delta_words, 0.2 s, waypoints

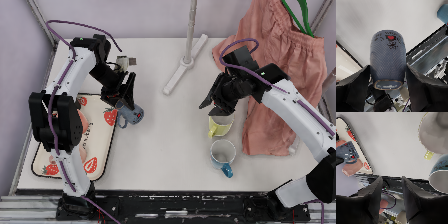R 103 739 435, -40 86 31, 77 50 -39, 35. L -165 796 480, 50 86 -11, 79 -51 -33, 60. Camera 948, -2 87 50, 100 3 0

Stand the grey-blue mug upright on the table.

R left 14 up 11 near 2 tipaway 2 ccw 3 tipleft 9 close 1 L right 39 up 26 near 18 tipnear 2 ccw 5 tipright 13 close 41
